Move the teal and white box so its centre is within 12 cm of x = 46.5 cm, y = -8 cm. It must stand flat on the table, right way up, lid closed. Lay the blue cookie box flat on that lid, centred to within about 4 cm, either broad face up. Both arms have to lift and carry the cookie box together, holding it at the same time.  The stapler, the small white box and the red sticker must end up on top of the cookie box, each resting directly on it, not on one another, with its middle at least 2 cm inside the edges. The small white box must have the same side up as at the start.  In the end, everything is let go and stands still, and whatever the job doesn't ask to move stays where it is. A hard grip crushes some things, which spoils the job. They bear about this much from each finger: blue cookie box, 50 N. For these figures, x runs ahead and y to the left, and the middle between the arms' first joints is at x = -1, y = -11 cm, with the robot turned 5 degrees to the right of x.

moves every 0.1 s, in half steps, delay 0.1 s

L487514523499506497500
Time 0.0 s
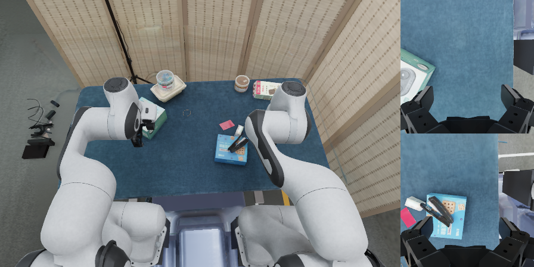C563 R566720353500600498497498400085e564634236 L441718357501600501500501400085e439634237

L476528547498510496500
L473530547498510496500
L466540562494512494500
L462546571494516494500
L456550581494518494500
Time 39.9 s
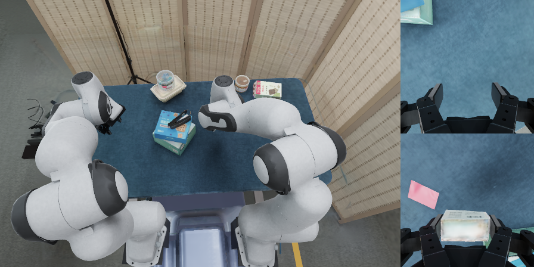C563 R520758392499600500437499422057e558631300 L403736377500600500453500412062e435626272

R422454477499520497490
R437462482499516497490
R434462480499516497490
R431462481499518497490
R421460478499520497490
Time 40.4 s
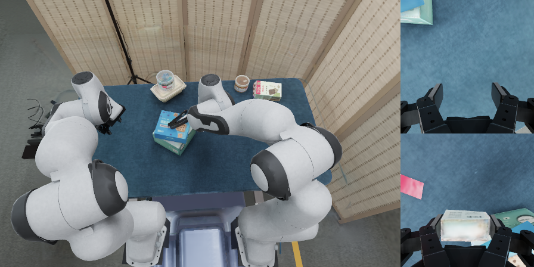C563 R507752389499600500431499428057e556630298 L403736377500600500453500412062e435626272

R437466482501516498490
R431468481501518498490
R428472481499522497490
R418470479499524497490
R433478485499518497490
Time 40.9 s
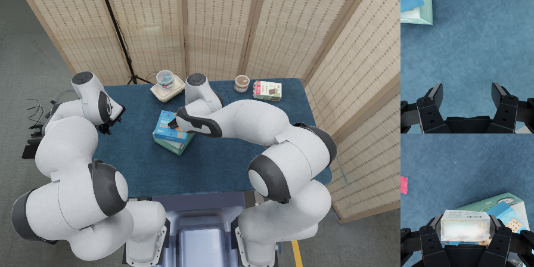C563 R494748385499600500423499436057e554630297 L403736377500600500453500412062e435626272

R434492487499514497490
R440504489499512497490
R442512493499510497490
R447514496501508496490
R455512499501508496490
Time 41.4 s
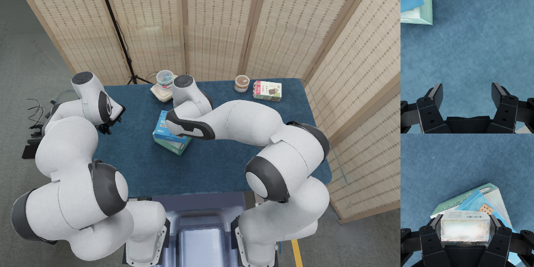C563 R482747381498600499419498442057e551631298 L403736377500600500453500412062e435626272

R466516504502506494490
R478518507502504494490
R484518509503502495490
R487518508
R487518508
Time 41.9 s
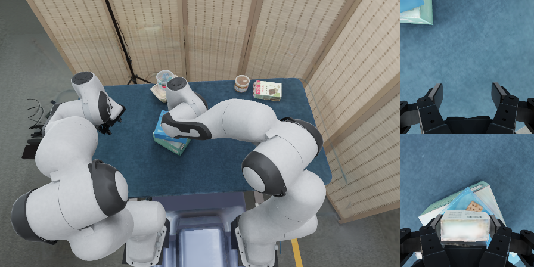C563 R478750380499600498417498444057e550633302 L403736377500600500453500412062e435626272

R486518510
R486516510
R488510511506502499490
R489506512506502499490
R489502512507502497490
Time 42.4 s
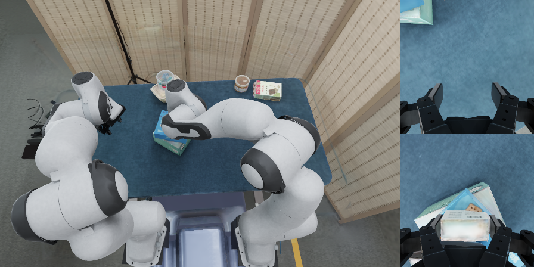C563 R477753379499600497417498444057e549634304 L403736377500600500453500412062e435626272

R489500512507500497490
R489498512507500497490
R492500509
R496500507
R499502504
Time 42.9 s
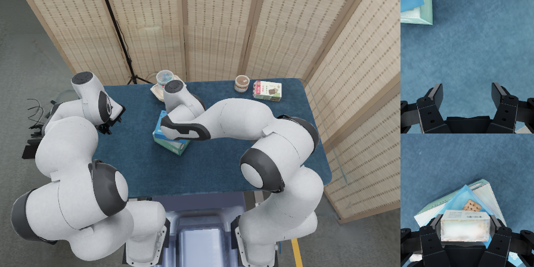C563 R476753380500600500417500444057e549634305 L403736377500600500453500412062e435626272

R502502504
hold
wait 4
R500502500
R500506500
R500506500500500500516
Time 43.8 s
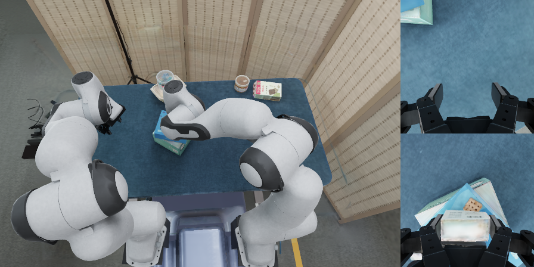C563 R476753381500600500417500444057e549634305 L403736377500600500453500412062e435626272

R500506500500500500516
R500504500500500500516
R501504498500500500510
hold
hold
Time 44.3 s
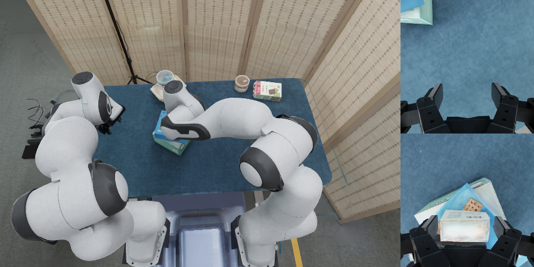C563 R476753381500600500417500444073e549634305 L403736377500600500453500412062e435626272

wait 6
R501476498
R501450498
R509418504500496500492
R518390505498492499492
R544386510496476499495
R567396518494462501500
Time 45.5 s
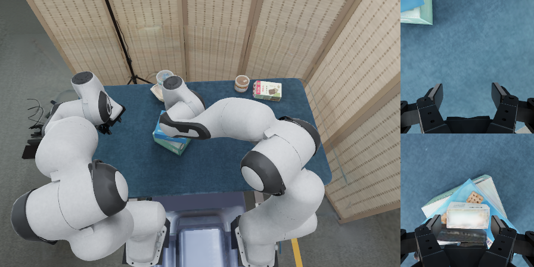C563 R477746383501600502418502442065e550633302 L403736377500600500453500412062e435626272

R586436526494460501500
R594474529493462500500
R592504525493466500500
R579522514492460502500
R567528508492454502500
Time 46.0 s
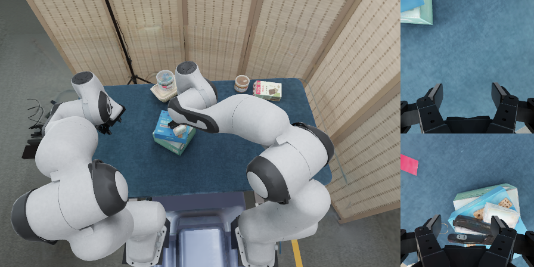C563 R489736391501600503431503428065e553630297 L403736377500600500453500412062e435626272

R557534509493448503500
R553538514495446504500
R557544519497444505500
R561550524497444505500
R568556528497444505500
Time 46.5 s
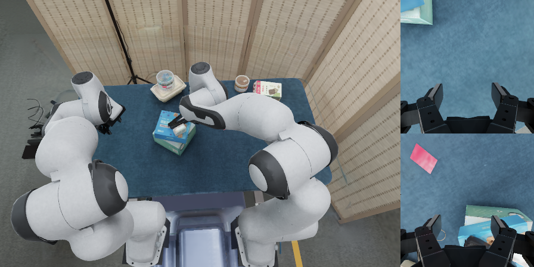C563 R501742394502600501456502410065e555631299 L403736377500600500453500412062e435626272

R569558529496444502500
R553544521496458502500
R552546523499460502500
R554548524499456502500
R544538520499462502500
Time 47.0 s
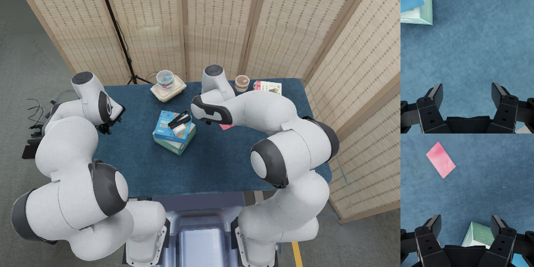C563 R514753400501600500485500401065e558633306 L403736377500600500453500412062e435626272

R551544522499460502500
R555548525499454502500
R560554528499448502500
R562556529499446502500
R559556527499444502500
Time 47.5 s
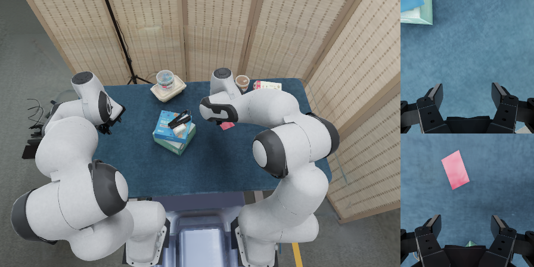C563 R522760404501600500509500400065e560635311 L403736377500600500453500412062e435626272

R553552528498444503500
R549548528499454504500
R543544529499468504500
R536538529501478503500
R530532527499484502500
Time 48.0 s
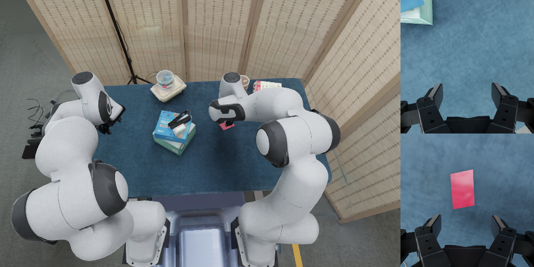C563 R533772408501600500538500407065e564640318 L403736377500600500453500412062e435626272

R519520522499488502500
R514516522501490503500
R511514519501494503500
R512514518501494503500
R515514517
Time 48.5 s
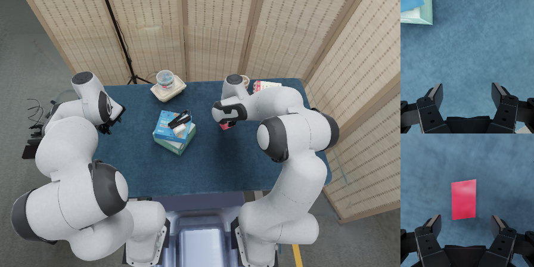C563 R536776409501600500542499409065e566642321 L403736377500600500453500412062e435626272

R515514517
R515514517
R512512518
R509508516
R507502514
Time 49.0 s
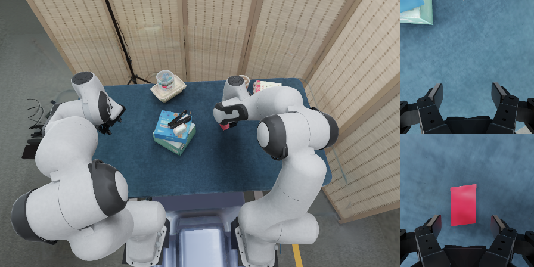C563 R538779410501600500542499409065e566643323 L403736377500600500453500412062e435626272

R506498513
R506496513
R506496513
R505498511
R501500506
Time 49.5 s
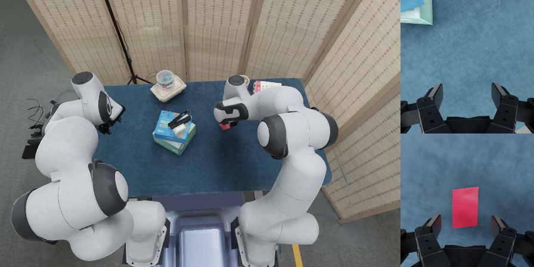C563 R539779412501600500543500410065e567644324 L403736377500600500453500412062e435626272

hold
R494500498
R495500497
R497498498
hold
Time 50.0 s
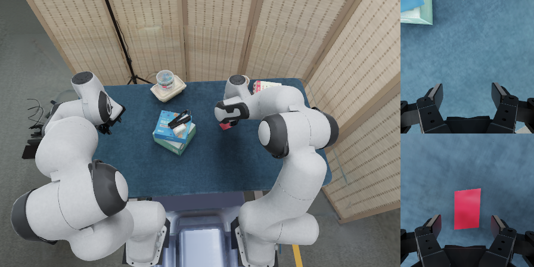C563 R539780412500600500544500410065e568645325 L403736377500600500453500412062e435626272

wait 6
R499520497
R499542497
R499562497
R502574501500502500500
R502564508
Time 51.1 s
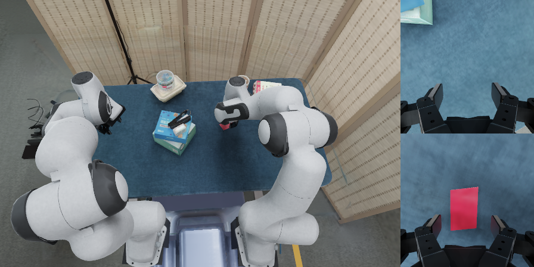C563 R539784411499600498544498410065e568646326 L403736377500600500453500412062e435626272

R501548513506504499500
R499532516507504497500
R497520515508502496500
R497516515508502496500
R497516512507502497500
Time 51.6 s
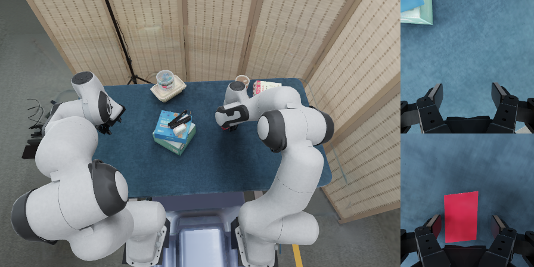C563 R539791410498600497544498410065e569650331 L403736377500600500453500412062e435626272

R498514511507502497500
R499512512507502497500
R499510512507502497500
R499508512507502497500
R499506512507502497460
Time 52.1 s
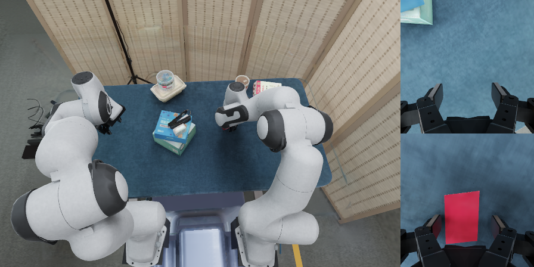C563 R539792410498600497543498410065e569651331 L403736377500600500453500412062e435626272

R499506512507502497460
R499506509505500496460
R502508501502500497460
R503512499501500498460
R503512499500500500460
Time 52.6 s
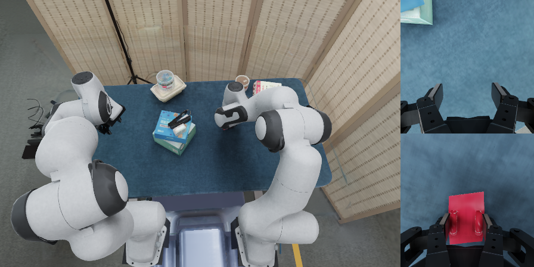C563 R539791412500600500543500410040e567651331 L403736377500600500453500412062e435626272

R503512499500500500460
R503512499500500500460
R503512499
R503512499
R503512499
R503512499
R503500499
R503488499
R503462499
R503436499
R503406495
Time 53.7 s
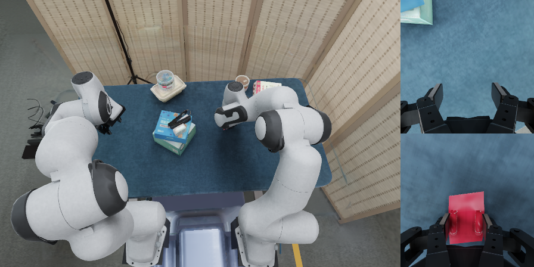C563 R539791412500600500543500410040e567651331 L403736377500600500453500412062e435626272

R502384489
R501404484
R504432479
R505464474493498503490
R504486472493498503490
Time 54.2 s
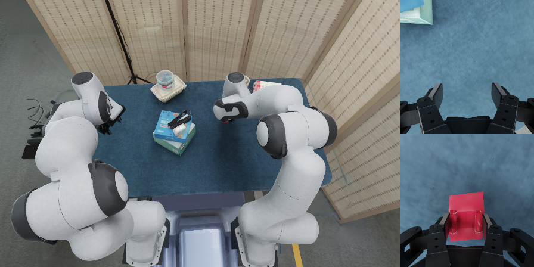C563 R538777416502600503542502409040e566644324 L403736377500600500453500412062e435626272

R503494471492498504490
R502494472494498506490
R503492478495498504490
R504490483
R502488489
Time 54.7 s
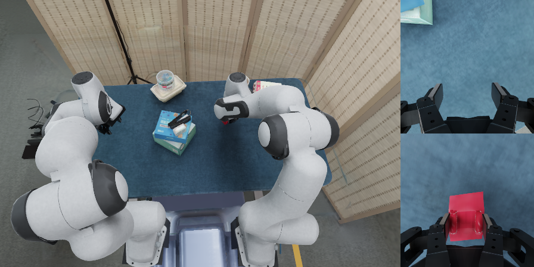C563 R539777413500600500543500409040e567644323 L403736377500600500453500412062e435626272

R499490494
R498496499
hold
R501504503
R501504503
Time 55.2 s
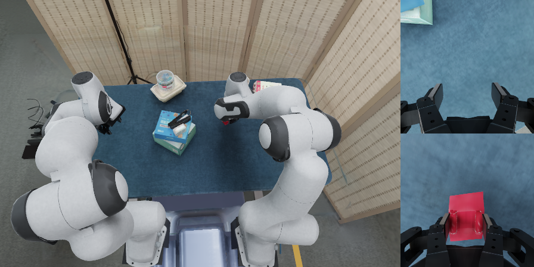C563 R539775412500600500543500410040e567642322 L403736377500600500453500412062e435626272

R501504503
R501504503
R501504503
R501504503
R501504503
R501504503
R486480503500508500490
R471456500500516500490
R442420497500528500490
R417388495501538498490
R393370491502542497490
R382366489502544497490
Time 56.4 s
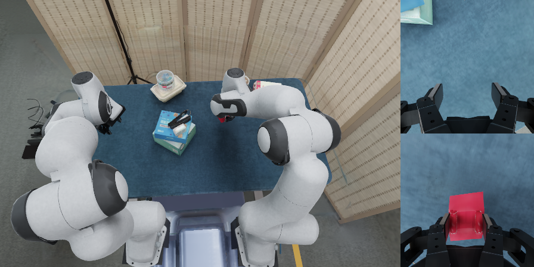C563 R534769411498600499533500406040e565640319 L403736377500600500453500412062e435626272

R376378485501548496490
R375390486499550497490
R385414488499546497490
R397432492500542500490
R408444494500538500490
